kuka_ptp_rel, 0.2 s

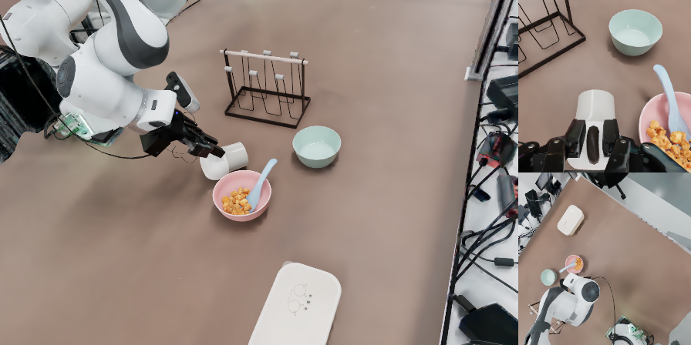R joints 5 -1 -26 -152 68 144 -131, 442 -70 96, 37 45 -81, 78 -63 1, 20. Camera 879 -595 741, -35 56 -75, 91 41 -12

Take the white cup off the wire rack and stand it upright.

PTP_REL {A1 0.41, A2 -0.89, A3 3.38, A4 -0.37, A5 -15.83, A6 4.51, A7 17.51}
